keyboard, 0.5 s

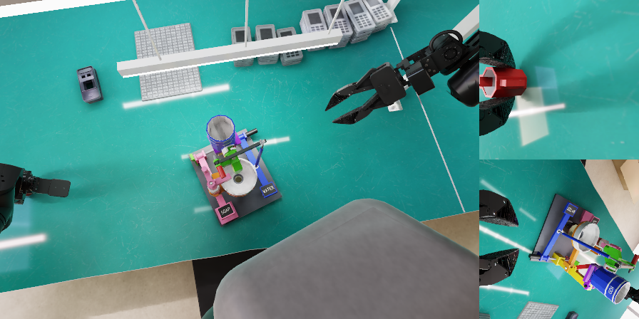R 239 640 302, -70 67 -23, -59 -37 72, 32. L -677 845 141, -50 87 5, -8 1 -100, 38. Camera 861, 0 96 27, 100 0 0

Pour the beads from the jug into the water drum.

L> r11 s1 x38
